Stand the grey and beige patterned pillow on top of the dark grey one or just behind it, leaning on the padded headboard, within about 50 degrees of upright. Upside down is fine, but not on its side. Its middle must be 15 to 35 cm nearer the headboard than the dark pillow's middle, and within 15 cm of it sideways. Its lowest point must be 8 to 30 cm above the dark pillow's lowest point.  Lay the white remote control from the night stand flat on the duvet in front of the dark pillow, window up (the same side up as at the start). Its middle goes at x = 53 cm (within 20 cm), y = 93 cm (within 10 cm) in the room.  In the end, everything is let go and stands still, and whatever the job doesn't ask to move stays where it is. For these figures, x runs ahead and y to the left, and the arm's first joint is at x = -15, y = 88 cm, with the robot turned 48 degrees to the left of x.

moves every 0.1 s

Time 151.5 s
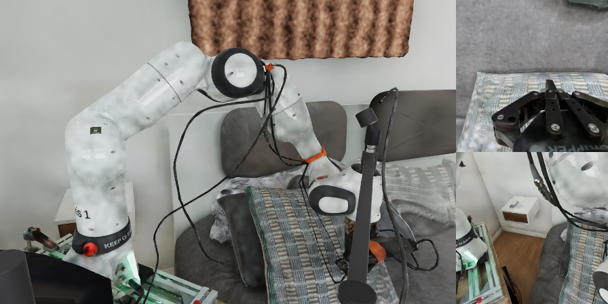C519 R590666438508600502404508473000e500524442

R505525499
R505538496
R505527496
R505522500
R504522501
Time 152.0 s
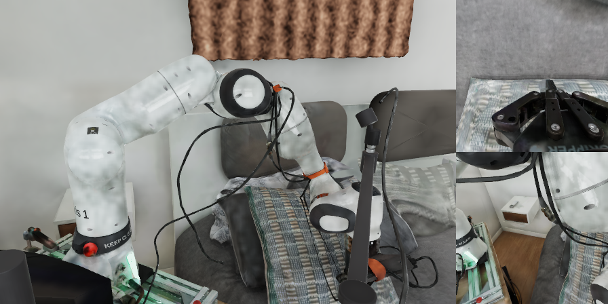C519 R592680437508600502404508473000e504534440

R502530498
R503519498
R503510501
R502510501
R501515499
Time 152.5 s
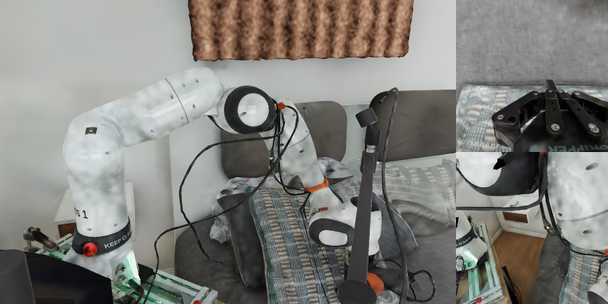C519 R592688437508600502404508473000e506542440

R502513499
R502508500
R501504500
R502504500
R502505500
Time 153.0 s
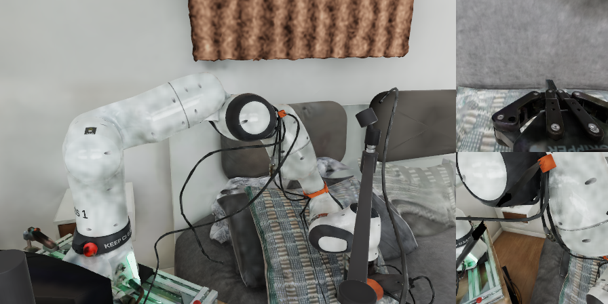C519 R592693436508600503404508473000e506546439

R501508500
R501508499
R502504500
hold
hold
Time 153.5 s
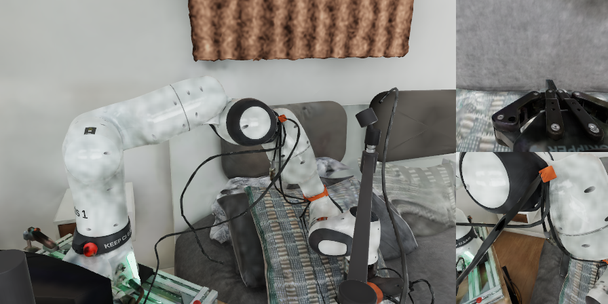C519 R592695436508600503404508473000e507548439

hold
hold
R499500502
R499500504
R499500505
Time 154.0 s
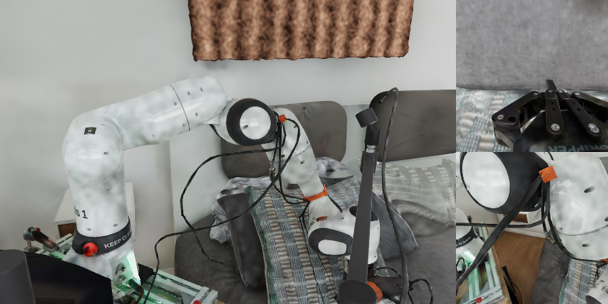C519 R592695437508600503404508473000e507548439

R499500504
R498500504
R498500504
R498500504
R499499504
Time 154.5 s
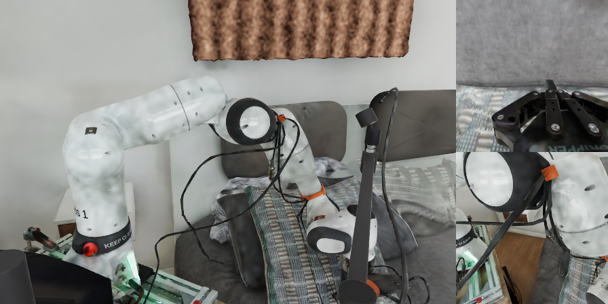C519 R592695440508600503404508473000e506548440

R499499502
hold
hold
hold
R499499501
R498499503
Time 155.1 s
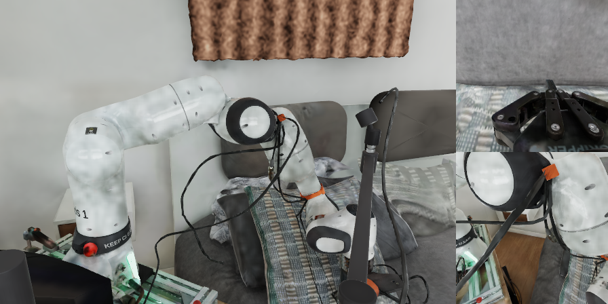C519 R591695440508600503404508473000e506548440

R498500505
R498500505
R499500504
R499500503
R499500504
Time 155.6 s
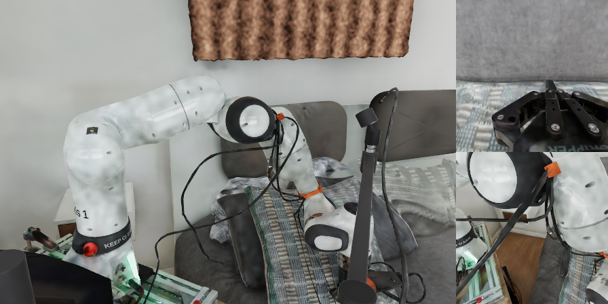C519 R591695443508600502404508473000e506548442

R499500504
R499499505
R499499504
R498500504
R498500504
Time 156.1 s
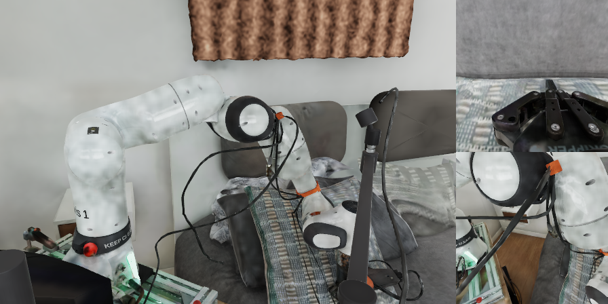C519 R590695445508600502404508473000e505548443

R499500504
R499500504
R499500504
R499500504
R499500505
